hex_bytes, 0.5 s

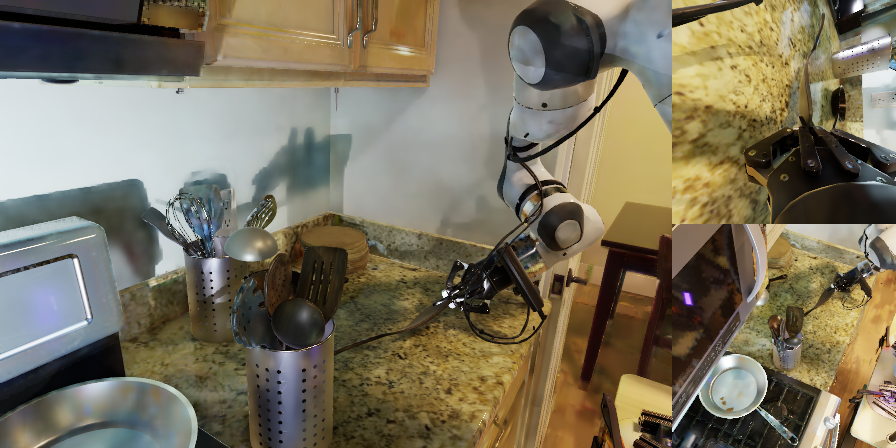R 225 444 844, -83 56 1, -53 -79 30, 5. Camera 487, 0 31 95, 100 -2 0

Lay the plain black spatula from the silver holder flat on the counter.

7FE7FB7FA7FB7F67F7FFD
